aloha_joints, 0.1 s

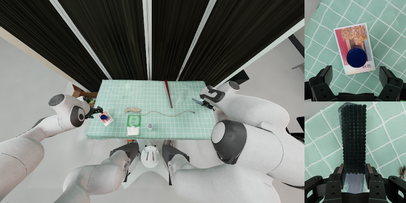R joints -6 24 -18 -122 12 144 38, 523 -483 75, 0 1 -100, -90 43 1, 29. L joints 6 -15 25 -156 10 142 -56, 336 447 150, 0 0 -100, 55 -83 0, 70. Camera 216 -4 860, 35 1 -94, 6 -100 1
[0.112, -0.256, 0.439, -2.730, 0.181, 2.486, -0.974, 0.82, -0.106, 0.414, -0.317, -2.128, 0.217, 2.508, 0.660, 0.34]

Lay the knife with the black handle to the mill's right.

[0.110, -0.251, 0.440, -2.733, 0.178, 2.492, -0.971, 0.82, -0.109, 0.423, -0.316, -2.119, 0.219, 2.511, 0.658, 0.00]
